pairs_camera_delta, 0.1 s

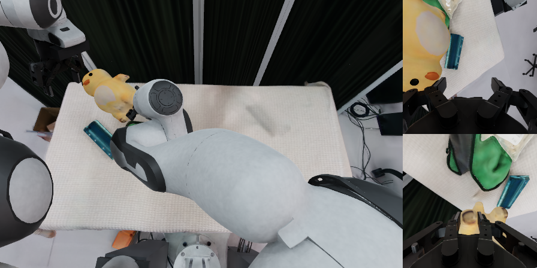R -202 -101 741, -40 -9 91, -66 72 -22, 31. L -408 -141 662, -20 70 69, -43 57 -70, 85. Camera 851, 1 -37 -93

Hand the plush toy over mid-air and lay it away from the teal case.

R: position x=+90 y=-16 z=-1 rotation rx=-2.6 ry=+4.4 rz=+5.9 grip=-31 | L: position x=-4 y=-8 z=+8 rotation rx=+0.3 ry=-0.6 rz=+0.7
